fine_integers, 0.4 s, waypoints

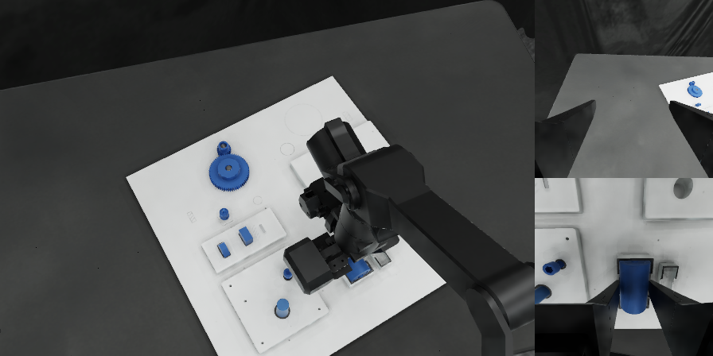R 352 -198 35, 0 0 -100, 26 -97 0, 31. L 354 252 291, 78 -1 -63, -1 -100 0, 86. Camera 156 -34 759, 43 -11 -90, -26 -97 -1
35189,-19760,3470,-31138,-4118,0,3063,35398,25213,29122,28318,-71,13465,8600

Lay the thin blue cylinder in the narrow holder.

35246,-19965,5380,-31210,-4092,57,4563,35385,25191,29130,28301,-64,13464,8600
